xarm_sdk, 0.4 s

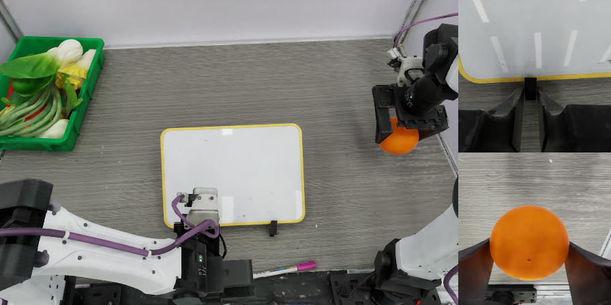R 296 -384 118, 28 -1 -96, 0 -100 1, 77. L 127 47 40, 84 -3 -54, -6 -100 -3, 13. Camera -120 -3 723, 54 -2 -84, -5 -100 -1
right.set_servo_cartesian([295.6, -384.2, 118.4, 179.2, -16.4, 0.1])
right.set_gripper_position(735)
left.set_servo_cartesian([126.8, 46.6, 40.1, -176.7, -57.1, -6.0])
left.set_gripper_position(128)

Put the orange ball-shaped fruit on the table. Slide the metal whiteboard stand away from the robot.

right.set_servo_cartesian([277.7, -389.7, 130.8, 179.9, -16.7, 0.2])
right.set_gripper_position(339)
left.set_servo_cartesian([127.7, 43.8, 42.0, -178.6, -58.0, -4.4])
left.set_gripper_position(0)
